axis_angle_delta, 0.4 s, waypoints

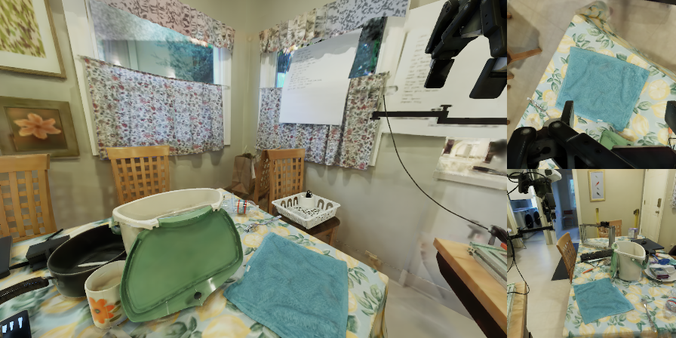R 363 99 481, 1 -28 -96, -16 95 -28, 84. Camera 495 430 436, 39 -88 -27, -91 -41 4

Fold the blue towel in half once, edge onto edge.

position: 2.2 0.5 -3.5; rotation: 0.77 -0.09 -0.64 2.3; gripper: 4.1
